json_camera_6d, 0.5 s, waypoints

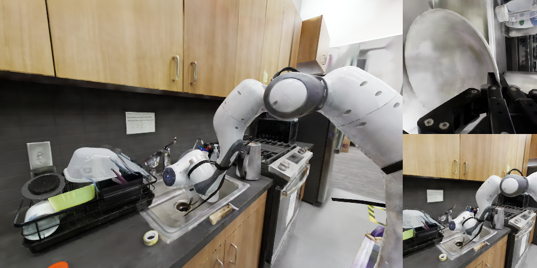R 29 243 851, 44 26 86, 39 -92 8, 5. Camera 558, 3 -98 -17
{"arm": {"position": [0.029, 0.243, 0.851], "rotation": [-0.810, -0.304, 0.501, 0.391, -0.917, 0.075], "gripper": 0.005}}

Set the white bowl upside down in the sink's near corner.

{"arm": {"position": [0.045, 0.237, 0.863], "rotation": [-0.846, -0.110, 0.522, 0.089, -0.994, -0.065], "gripper": 0.000}}
